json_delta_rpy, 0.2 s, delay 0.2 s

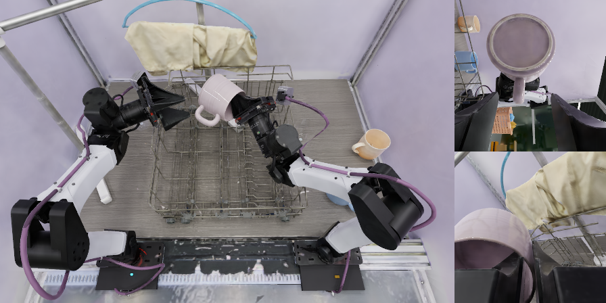R 368 -23 332, 84 39 37, 54 -62 -57, 10. L 315 116 349, 40 -91 5, -5 4 100, 66. Camera -112 -6 856, 50 1 -87, -1 -100 -1

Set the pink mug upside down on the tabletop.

{"right": {"grip": 0.00}, "left": {"grip": 0.74}}
